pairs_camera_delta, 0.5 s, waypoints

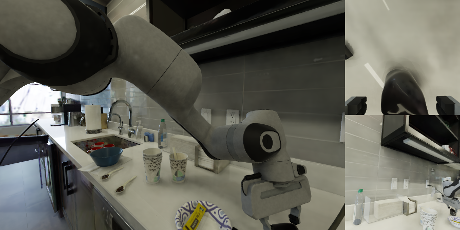R 275 272 351, 8 98 -17, 95 -3 30, 76. Camera 360, 0 -100 -9

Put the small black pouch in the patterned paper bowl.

position x=+3 y=+23 z=-5 rotation rx=+0.4 ry=-0.6 rz=+0.1 grip=+1
